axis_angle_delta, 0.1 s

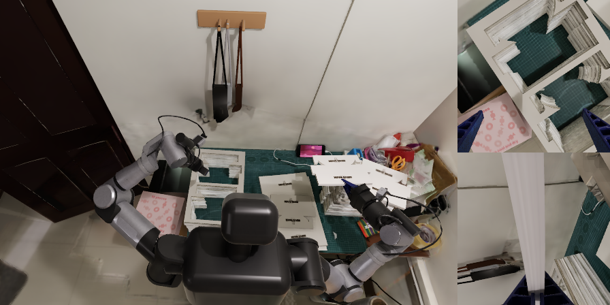R 348 -450 364, 91 31 -28, -26 -11 -96, 6. L 412 173 343, 35 -24 -91, -57 -82 0, 103. Camera -186 34 1368, 55 0 -84, 3 -100 2

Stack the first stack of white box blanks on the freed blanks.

right position: -0.1 3.9 -0.8; rotation: -0.34 0.35 0.87 12.1; gripper: 0.0
left position: 0.0 0.0 0.0; gripper: 10.3
